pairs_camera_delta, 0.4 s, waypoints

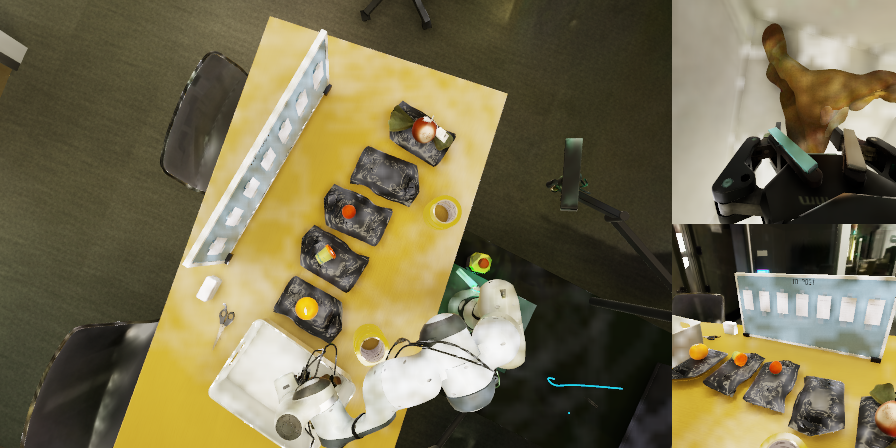R -115 535 1367, 0 6 100, -32 94 -6, 68. Camera 1432, 0 -7 -100

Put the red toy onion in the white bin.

position x=-1 y=-4 z=-63 rotation rx=-0.4 ry=+0.1 rz=+0.0 grip=+5
